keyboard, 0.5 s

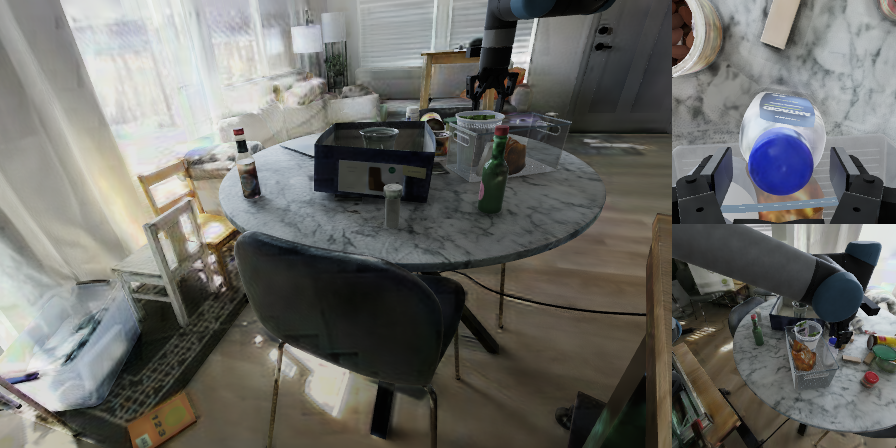R 418 190 963, 0 100 0, 99 0 12, 58. Camera 334, -3 49 87, 100 7 0

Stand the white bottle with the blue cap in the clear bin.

> f4
